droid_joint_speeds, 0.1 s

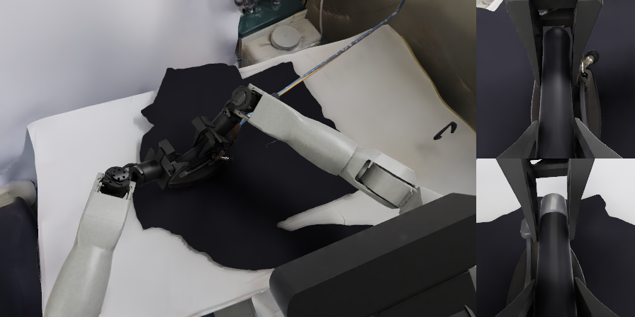R joints -34 -20 44 77 -5 -14 74, 563 84 139, -22 81 -55, 97 24 -4, 32. L joints 17 49 -35 -99 23 19 48, 547 142 145, 24 -79 -56, -96 -27 -2, 31. Camera 174 107 992, 35 -14 -93, -36 -93 0

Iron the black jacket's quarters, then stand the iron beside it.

[0.17, -0.12, 0.03, 0.36, -0.01, -0.06, 0.03, 1.00, -0.50, 0.09, 0.32, -0.45, -0.03, 0.15, -0.24, 1.00]
